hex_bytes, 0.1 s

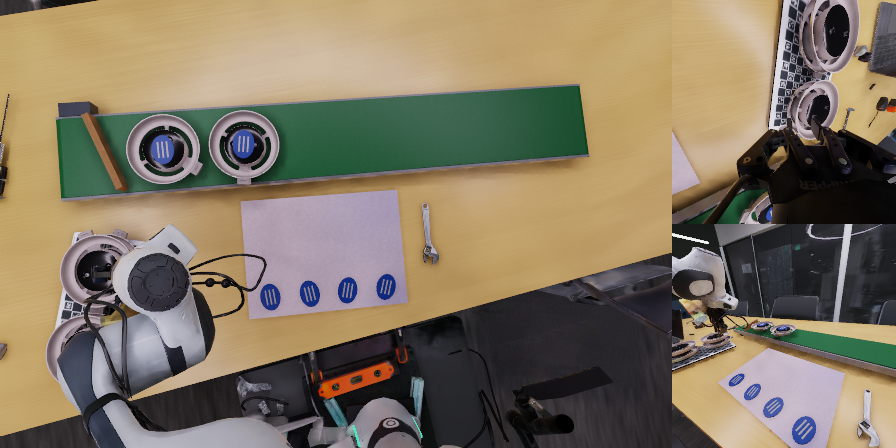R -326 781 -49, -46 89 -2, -89 -46 -1, 40. Camera 893, 9 99 6, 100 -9 0

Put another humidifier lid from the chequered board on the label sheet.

8027FE80580080080089C
